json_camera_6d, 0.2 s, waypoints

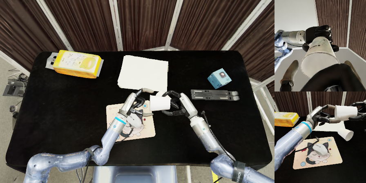R 118 53 665, -100 -3 6, 4 -98 19, 57, tips -19 87 127, -34 132 142, -31 77 86, -48 80 77, -59 83 58. L 62 53 668, 96 -3 -27, 4 -97 24, 89, tips 12 78 132, 25 157 140, 27 84 83, 38 88 64, 54 84 56. Camera 854, -1 -37 -93
{"right": {"position": [0.118, 0.053, 0.665], "rotation": [-0.053, -0.191, -0.980, 0.036, -0.981, 0.189], "gripper": 0.057, "thumb": [-0.019, 0.087, 0.127], "index": [-0.034, 0.132, 0.142], "middle": [-0.031, 0.077, 0.086], "ring": [-0.048, 0.080, 0.077], "little": [-0.059, 0.083, 0.058]}, "left": {"position": [0.062, 0.053, 0.668], "rotation": [0.267, 0.241, 0.933, 0.039, -0.970, 0.239], "gripper": 0.089, "thumb": [0.012, 0.078, 0.132], "index": [0.025, 0.157, 0.140], "middle": [0.027, 0.084, 0.083], "ring": [0.038, 0.088, 0.064], "little": [0.054, 0.084, 0.056]}}

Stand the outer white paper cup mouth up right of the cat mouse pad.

{"right": {"position": [0.118, 0.054, 0.665], "rotation": [-0.053, -0.190, -0.980, 0.037, -0.981, 0.188], "gripper": 0.053, "thumb": [-0.019, 0.087, 0.127], "index": [-0.034, 0.132, 0.142], "middle": [-0.031, 0.077, 0.086], "ring": [-0.048, 0.080, 0.077], "little": [-0.059, 0.083, 0.058]}, "left": {"position": [0.064, 0.053, 0.668], "rotation": [0.266, 0.239, 0.934, 0.033, -0.971, 0.239], "gripper": 0.065, "thumb": [0.011, 0.083, 0.129], "index": [0.027, 0.150, 0.142], "middle": [0.027, 0.084, 0.083], "ring": [0.038, 0.088, 0.064], "little": [0.054, 0.084, 0.056]}}
